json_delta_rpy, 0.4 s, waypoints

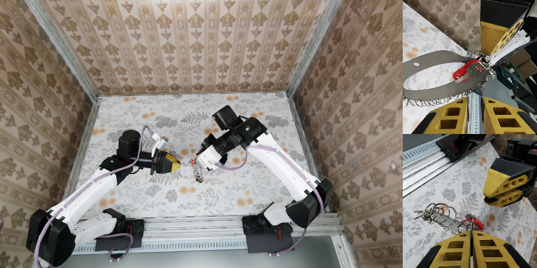R 180 -34 281, -13 71 -69, 63 60 50, 2. L 176 46 252, -10 -98 -19, -73 -5 68, 13. Camera -148 -39 973, 53 -1 -85, -3 -100 -1

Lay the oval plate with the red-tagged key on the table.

{"right": {"position": {"x": -0.9, "y": -11.1, "z": -6.7}, "rotation": {"roll": -11.2, "pitch": -10.5, "yaw": 3.8}, "grip": 0.00}, "left": {"position": {"x": 1.7, "y": -10.3, "z": 5.8}, "rotation": {"roll": -9.3, "pitch": -19.5, "yaw": 1.2}, "grip": 0.13}}
